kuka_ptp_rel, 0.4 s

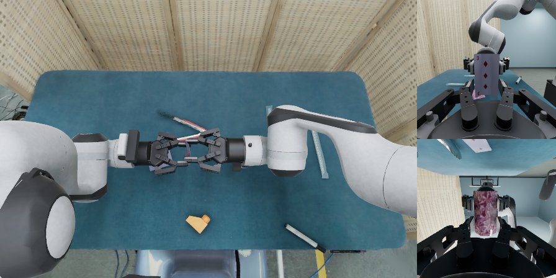R joints -40 41 49 -127 75 116 -18, 478 58 185, -7 100 0, -100 -7 0, 44. L joints 1 31 10 -130 -87 84 116, 477 76 152, 7 -100 -1, -100 -7 0, 49. Camera 248 2 856, 37 1 -93, 6 -100 2

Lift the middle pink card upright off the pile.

R: PTP_REL {A1 0.00, A2 -0.03, A3 -0.05, A4 -0.03, A5 0.00, A6 0.00, A7 0.00}
R: GRIP(72.2)
L: GRIP(48.7)
